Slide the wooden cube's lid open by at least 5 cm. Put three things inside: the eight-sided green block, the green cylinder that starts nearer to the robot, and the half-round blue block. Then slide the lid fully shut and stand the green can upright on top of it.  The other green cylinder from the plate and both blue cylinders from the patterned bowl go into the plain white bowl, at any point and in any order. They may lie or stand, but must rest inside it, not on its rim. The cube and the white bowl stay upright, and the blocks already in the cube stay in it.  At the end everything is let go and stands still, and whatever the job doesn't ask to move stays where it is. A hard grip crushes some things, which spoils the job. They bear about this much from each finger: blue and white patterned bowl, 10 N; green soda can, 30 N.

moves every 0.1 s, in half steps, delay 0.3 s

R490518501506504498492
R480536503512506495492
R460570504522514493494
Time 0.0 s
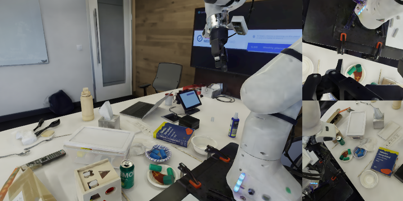C519 R575528426509590458441471425088e611450345

R444596503531520488500
R432622502539526486500
R424638501547530485500
R424648501551532487500
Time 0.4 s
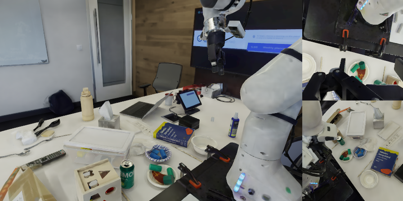C519 R572534427509592462438476426080e611450345

R426650502553534489500
R428650502554534491500
R428650506554534493500
R426652508540536498500
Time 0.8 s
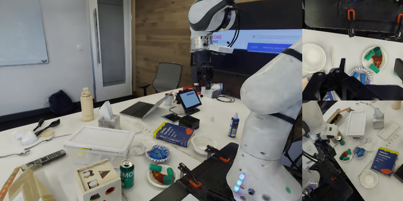C519 R559554429511598481427495432080e608449344

R425654511526536504500
R423658515509536511500
R419662519495534516500
R417668519489532517500
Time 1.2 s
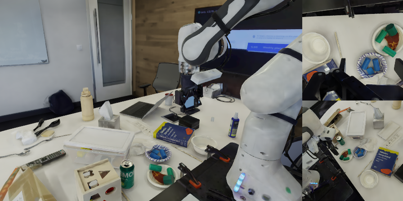C519 R546576429511599504416512446080e601447348

R411672519487530517500
R405672522485528517500
R401674518483528517500
R409664518483528517500
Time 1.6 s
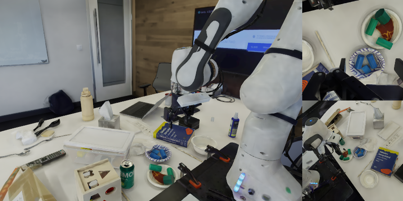C519 R535597429502600504409504460080e582446369

R419654519481526519500
R437628522481528521500
R447604521481528523500
R463572520485522521500
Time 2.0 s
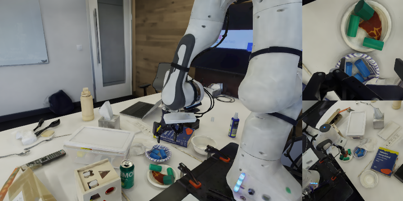C519 R523619429494600498404494474080e564456395

R473546518489518517500
R481524513493510512500
R485508509496506508500
R486500507
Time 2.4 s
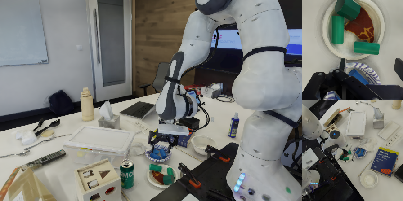C519 R517634430485598490402484487080e562469414

R488498507
R490498507
R492498506
R496500506
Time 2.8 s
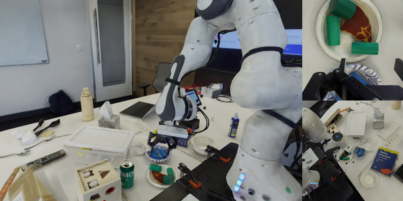C519 R516636431481598488402480491080e565472419

R498502504
R500502504
hold
hold
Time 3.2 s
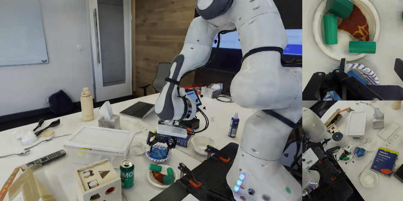C519 R515636432480597489403479492080e565472419

hold
hold
hold
hold
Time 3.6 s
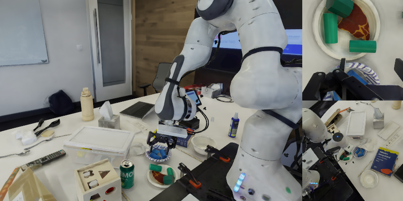C519 R515636432480597489403479492080e565474420

R498520498
R494540498
R490564499500498498500
R488580499
R488582499
R488576499
R488570499
R490562501
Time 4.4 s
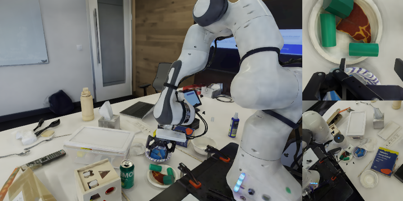C519 R514642431480597488403478491080e563479424

R492554502
R494546502
R500532500
R506520498
